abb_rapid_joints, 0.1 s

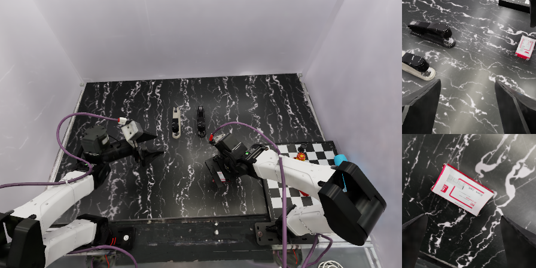R joints 43 78 40 -28 2 14, 198 -122 49, 34 25 -90, 49 -87 -6, 84. L joints -12 64 25 22 50 14, 271 117 173, 44 -88 -19, -90 -44 -3, 64. Camera -129 -37 835, 55 0 -84, -3 -100 -2
T_ROB_R: MoveAbsJ [42.9,77.7,40.4,-27.8,2.0,14.2], vmax, fine, tool0;
T_ROB_R: g_MoveTo 83.6;
T_ROB_L: MoveAbsJ [-12.3,63.8,25.3,22.0,49.7,14.1], vmax, fine, tool0;
T_ROB_L: g_MoveTo 64.0;

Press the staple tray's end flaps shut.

T_ROB_R: MoveAbsJ [43.3,81.7,47.2,-34.5,8.9,23.1], vmax, fine, tool0;
T_ROB_R: g_MoveTo 90.3;
T_ROB_L: MoveAbsJ [-3.0,60.1,24.3,22.1,53.3,9.8], vmax, fine, tool0;
T_ROB_L: g_MoveTo 64.6;
